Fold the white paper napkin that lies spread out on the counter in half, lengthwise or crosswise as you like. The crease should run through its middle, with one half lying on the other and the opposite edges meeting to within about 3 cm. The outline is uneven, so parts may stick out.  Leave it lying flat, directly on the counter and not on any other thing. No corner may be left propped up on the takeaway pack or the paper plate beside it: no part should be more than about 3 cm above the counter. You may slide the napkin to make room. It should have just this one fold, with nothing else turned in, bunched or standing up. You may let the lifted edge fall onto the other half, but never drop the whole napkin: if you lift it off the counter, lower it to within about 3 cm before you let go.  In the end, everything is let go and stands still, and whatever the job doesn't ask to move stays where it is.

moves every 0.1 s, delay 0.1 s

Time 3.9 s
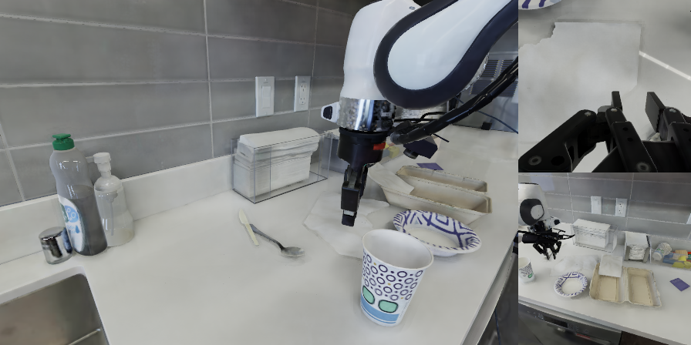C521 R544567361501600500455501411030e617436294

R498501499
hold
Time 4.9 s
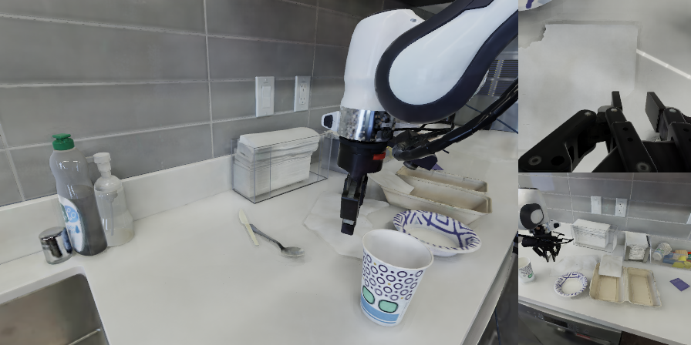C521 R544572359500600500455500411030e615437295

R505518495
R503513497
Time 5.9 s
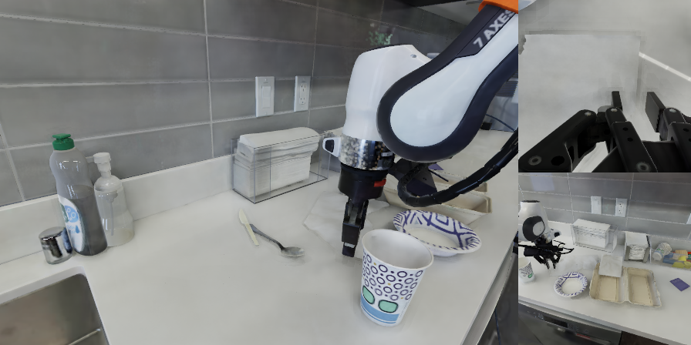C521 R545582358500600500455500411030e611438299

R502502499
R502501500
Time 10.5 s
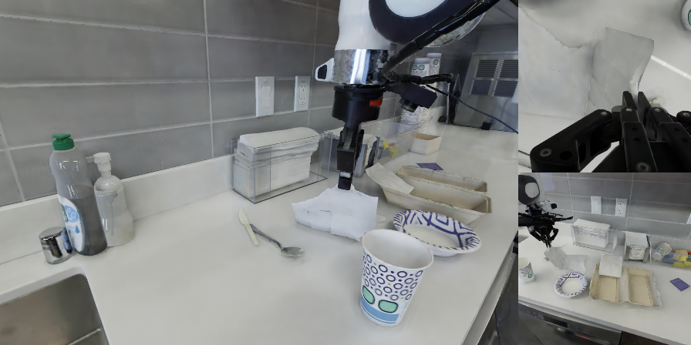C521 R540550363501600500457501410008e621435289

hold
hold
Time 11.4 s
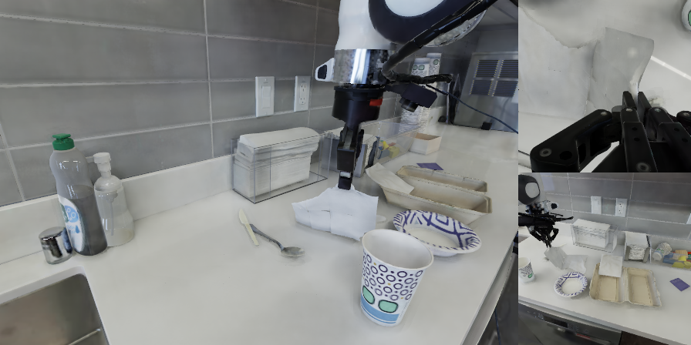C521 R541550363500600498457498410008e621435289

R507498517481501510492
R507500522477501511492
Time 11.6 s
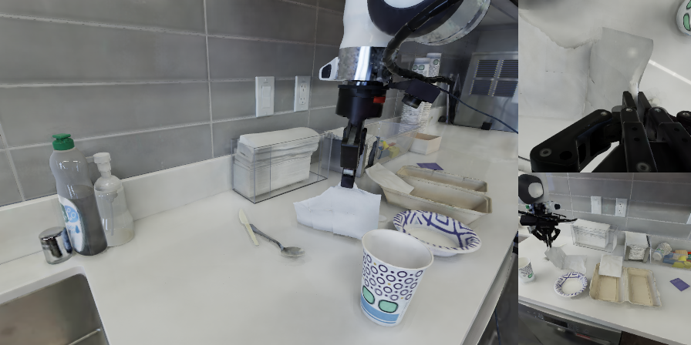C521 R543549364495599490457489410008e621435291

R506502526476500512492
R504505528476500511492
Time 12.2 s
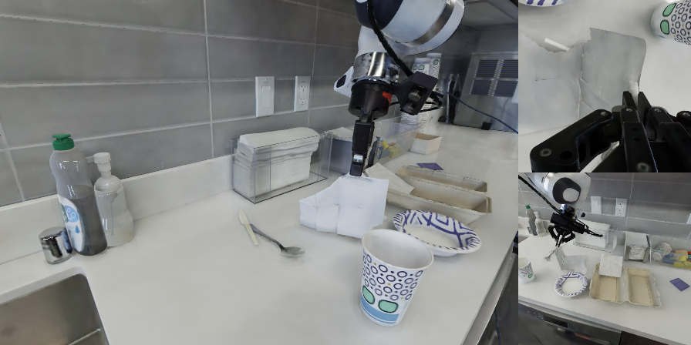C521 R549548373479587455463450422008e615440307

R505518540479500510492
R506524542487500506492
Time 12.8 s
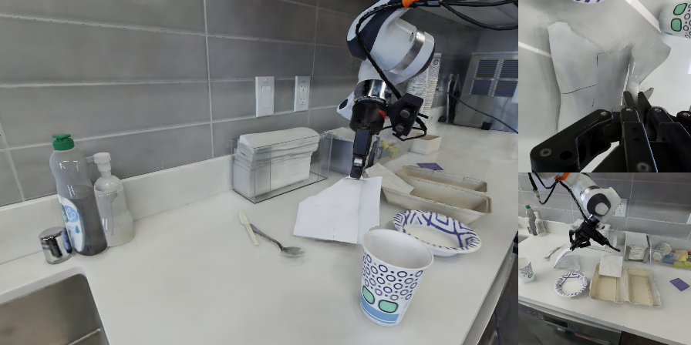C521 R554558389473579445466438429008e609450325

R508529527523500488492
R509530521525500487492
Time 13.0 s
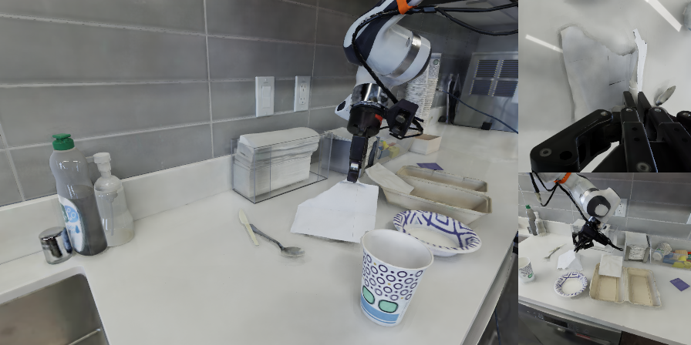C521 R555562395477585453465448422008e607450324

R511530516525501486492
R512528512525502486492
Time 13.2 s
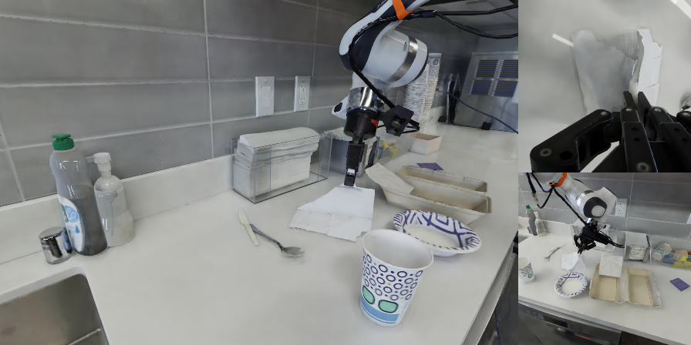C521 R556568399484593467462463415008e606449322

R512524509523503488492
R511517504517503491492
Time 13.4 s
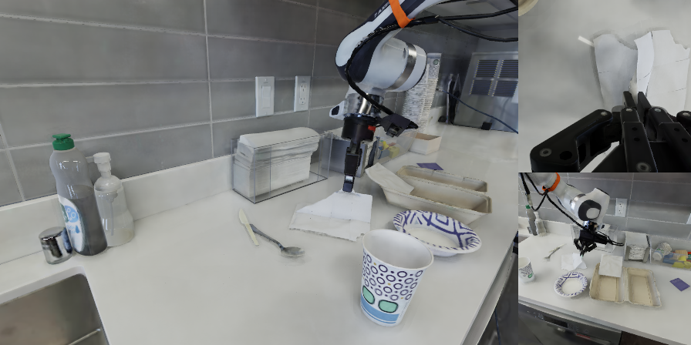C521 R556571401488596475461472412008e605449321

R511514502515503493492
R511512503513503493492
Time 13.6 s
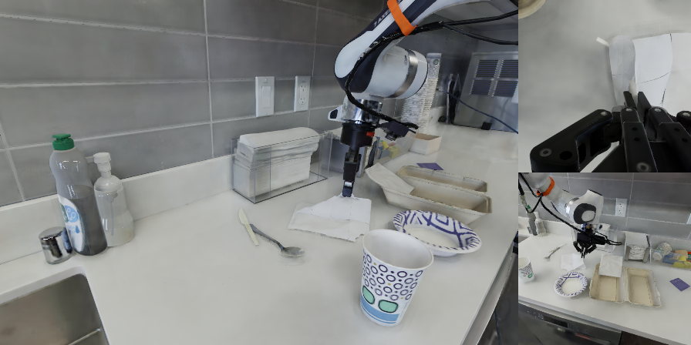C521 R557574401491598481460479411008e605448319

R510510503513503494492
R508509502511502495492
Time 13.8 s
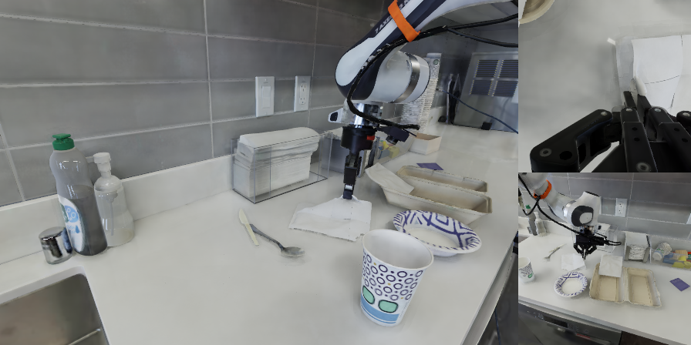C521 R558576402494599487459485410008e604448319

R507508501510502495492
R506507501510502495492
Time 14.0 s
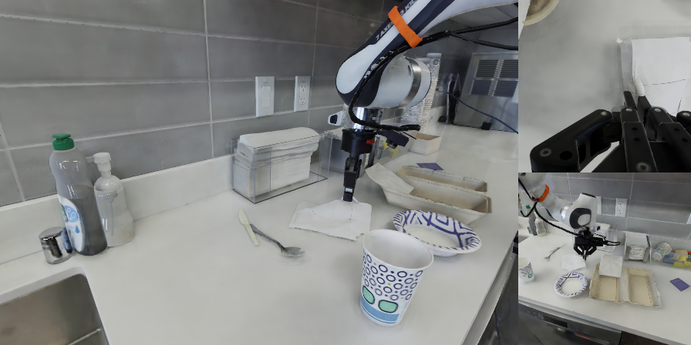C521 R558578403496599490459489409008e604448318

R506507501510503496492
R505507500509503496492
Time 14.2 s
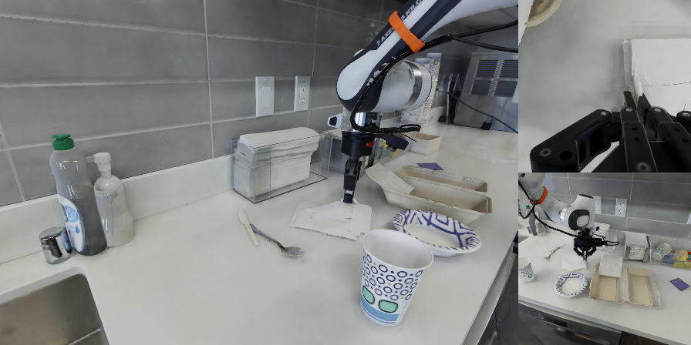C521 R559579403498600494459494409008e603448318

R505504499507502497492
R505501499505502498492
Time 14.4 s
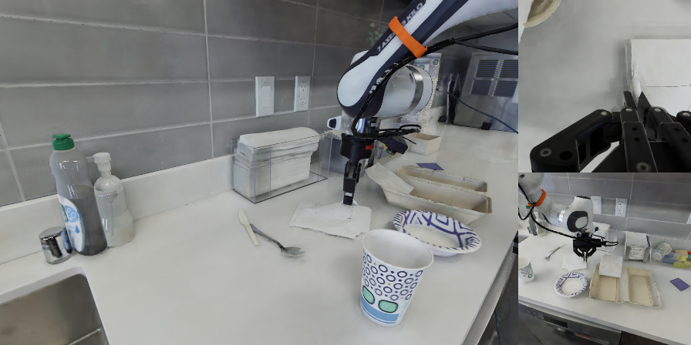C521 R559580403499600496458496409008e603448317

R504499499504502499492
R504499500504502499492
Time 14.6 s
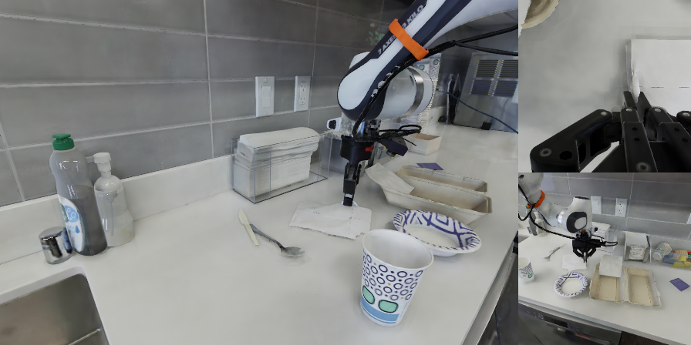C521 R559580403499600497459497409008e603448317

R504499499504502499492
R504499499503502499492
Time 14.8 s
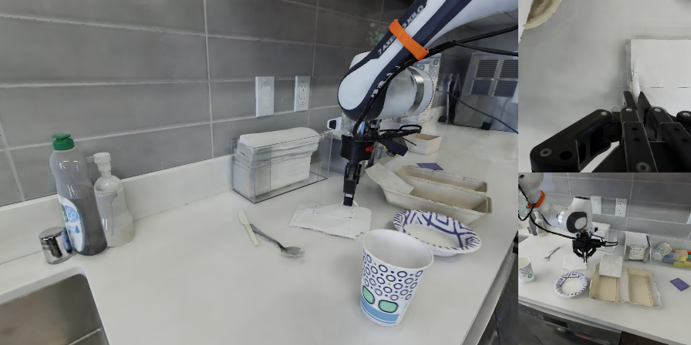C521 R559580404499600498458498409008e603448317

R503498497502502499492
R501498498
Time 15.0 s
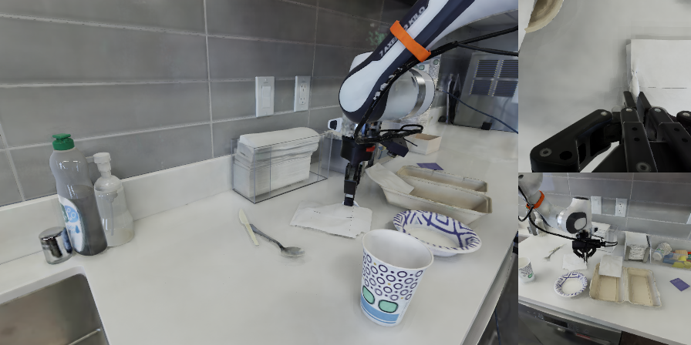C521 R560580403500600499457499410008e603447316

R501498499
hold
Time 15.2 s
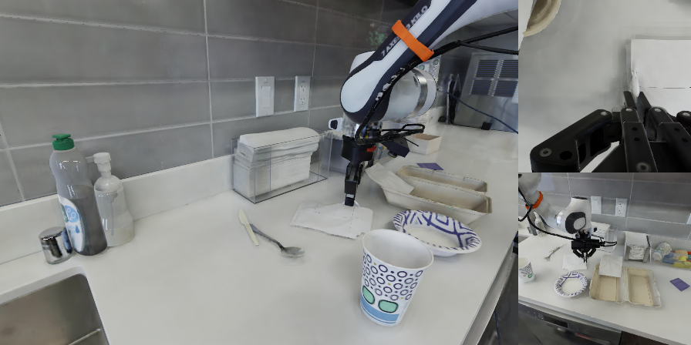C521 R560580403500600500457500410008e603447316

hold
hold
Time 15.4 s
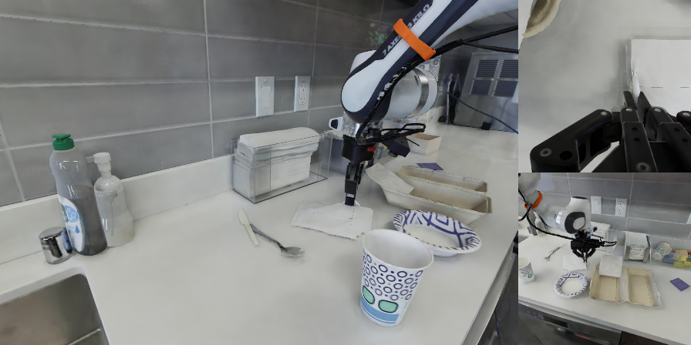C521 R560580403500600500457500410008e603447316

hold
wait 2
R499500501500500500522
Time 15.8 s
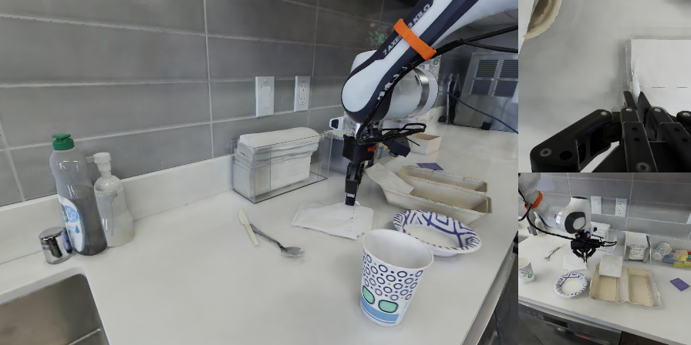C521 R560580403500600500457500410008e603447316

R499500501500500500522
R499495501500500500528
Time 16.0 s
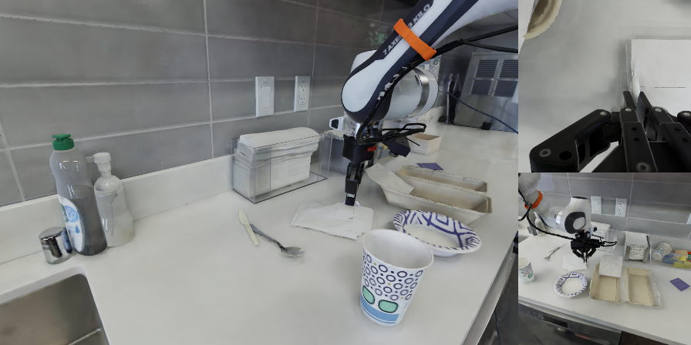C521 R560580403500600500457500410022e603447316

R499490501500500500520
R498474499500500500533
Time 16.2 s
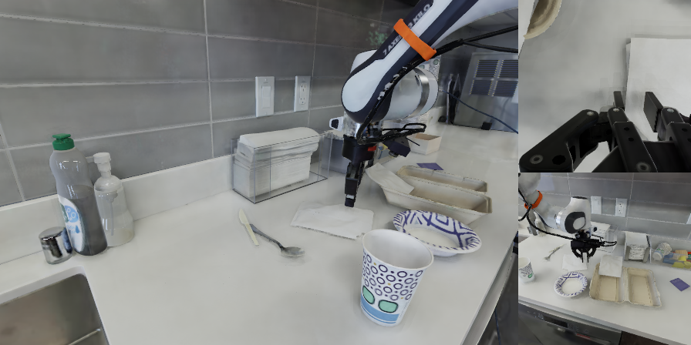C521 R560579403500600500457500410036e604446315

R496460498500500500524
R493445494499500500536
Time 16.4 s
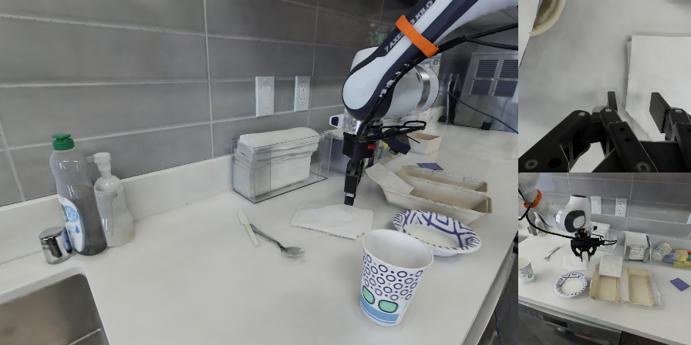C521 R560576404500600501457501410045e605445314

R490435490499500500529
R487432488498500500531
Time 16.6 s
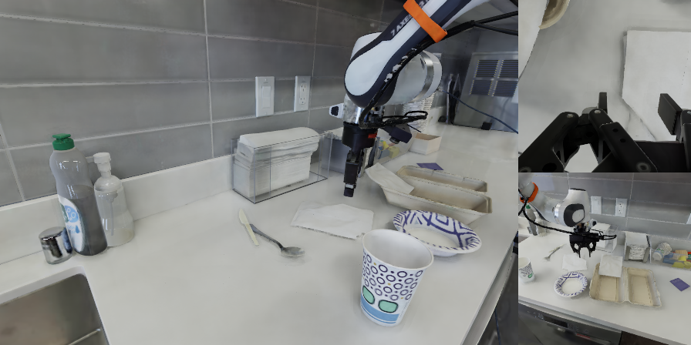C521 R558567403500600502457501410062e608443311

R486434486498500500522
R489450488498500500517
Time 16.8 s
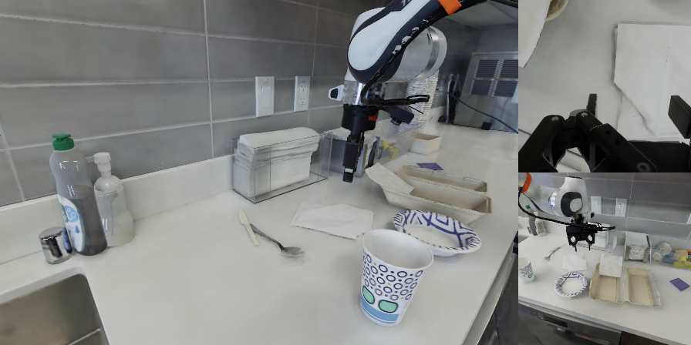C521 R556557401499600501457501410080e611441307

R492464491498500499508
R496481494
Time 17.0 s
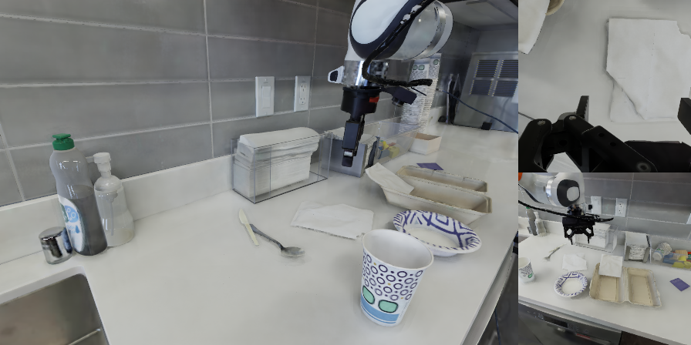C521 R554549400499600502457501410089e614439304

R498492497
R499498498
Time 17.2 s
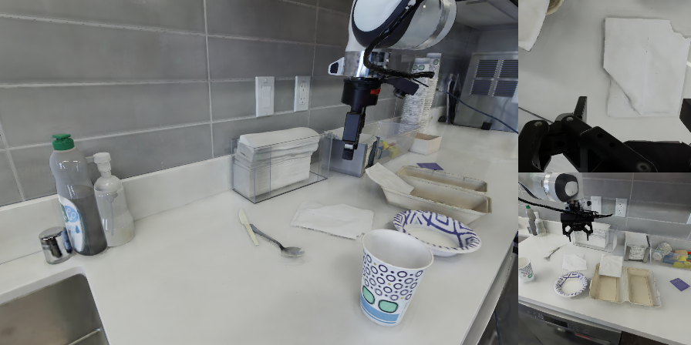C521 R554548400499600501457501410089e614439303

R499499499
R498499500
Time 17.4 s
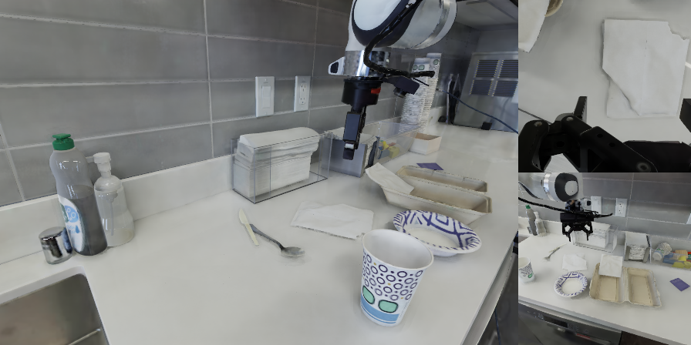C521 R555548399499600500457500410089e614439303

R497500501
R497501502
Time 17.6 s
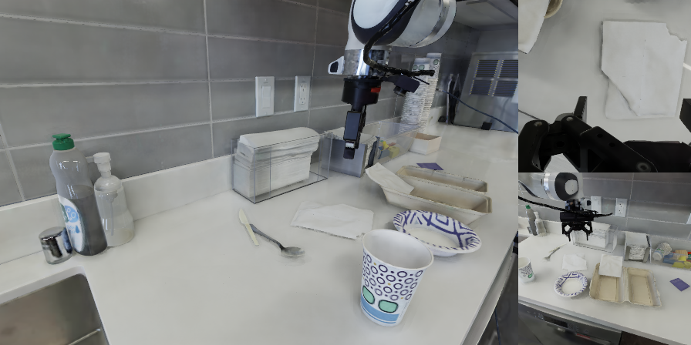C521 R555547399500600500457500410089e614439303

R498502502
R499502502
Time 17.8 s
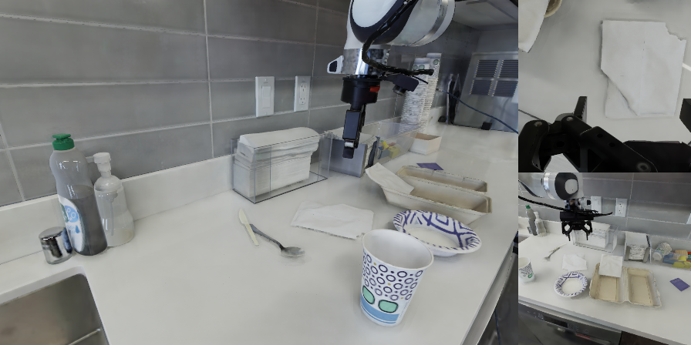C521 R554547399500600500457500410089e614439304

hold
hold
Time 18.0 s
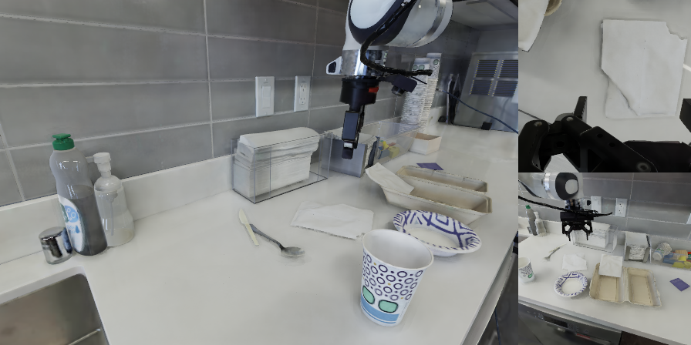C521 R554548399500600500457500410089e613439304

hold
hold
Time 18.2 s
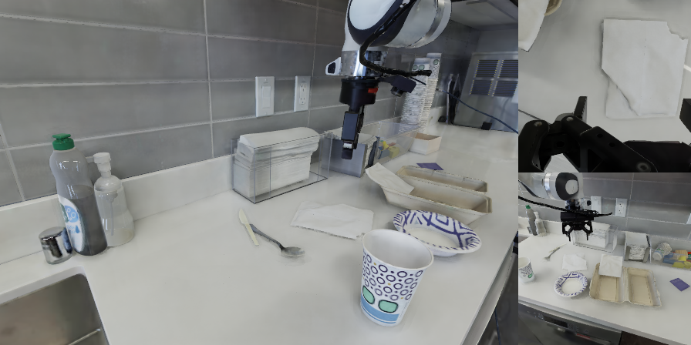C521 R554548399500600500457500410089e613439304

hold
hold
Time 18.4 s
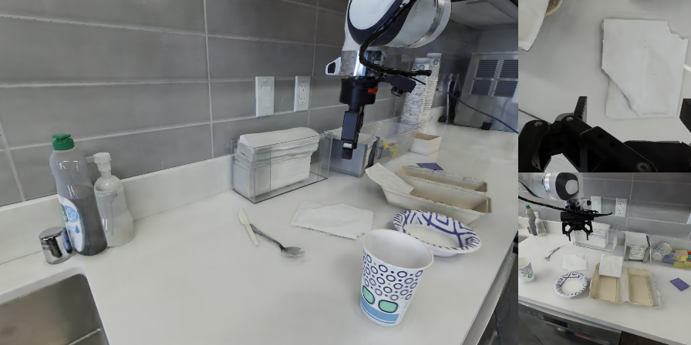C521 R554548399500600500457500410089e613439304

hold
hold
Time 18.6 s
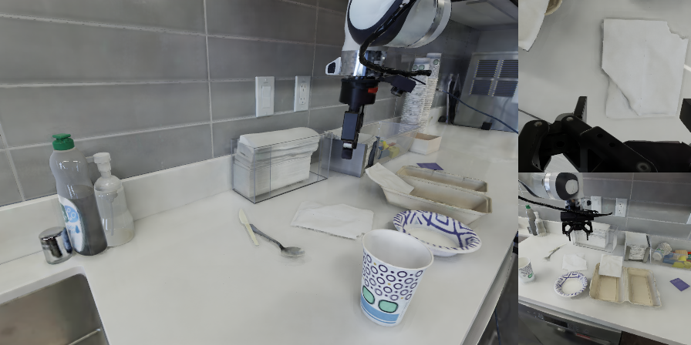C521 R554548399500600500457500410089e613439304

hold
hold
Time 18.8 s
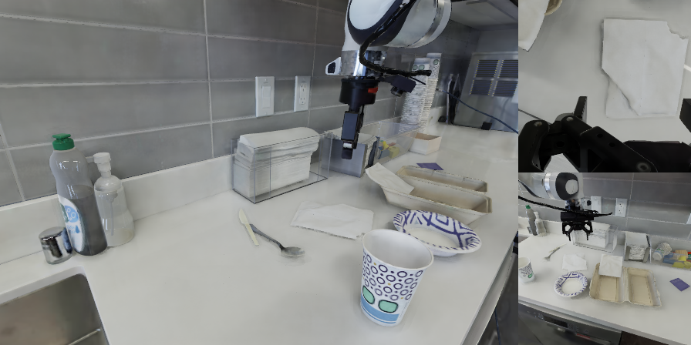C521 R554548399500600500457500410089e613439304

hold
hold
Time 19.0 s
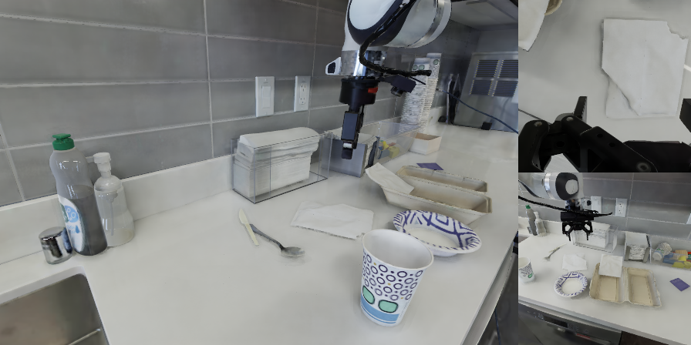C521 R554548399500600500457500410089e613439304

hold
hold
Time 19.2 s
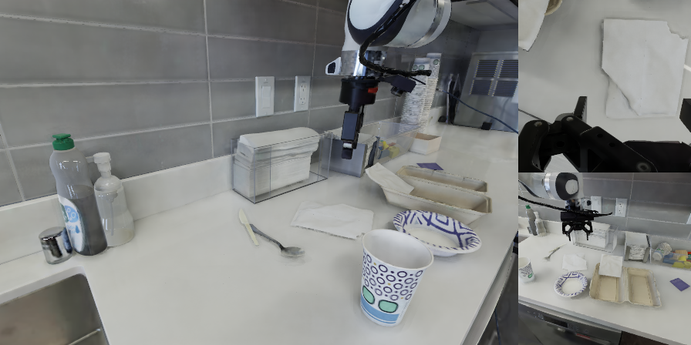C521 R554548399500600500457500410089e613439304

done
